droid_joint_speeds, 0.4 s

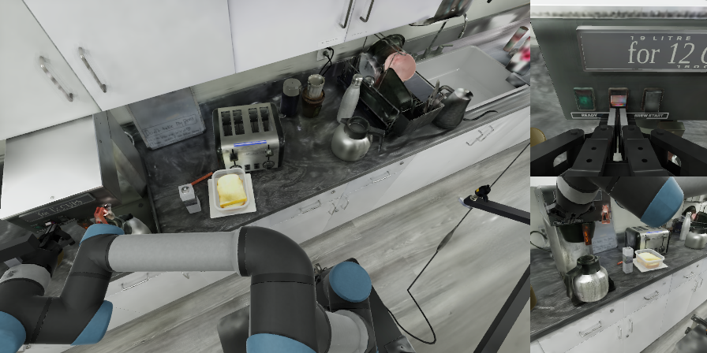R joints -106 -59 67 -134 -142 47, 730 -275 358, 13 -86 -50, -99 -15 0, 1. Camera 282 77 989, -13 -50 -85, -97 26 0

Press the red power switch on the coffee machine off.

[0.00, 0.00, -0.01, 0.00, 0.00, 0.00, 0.99]
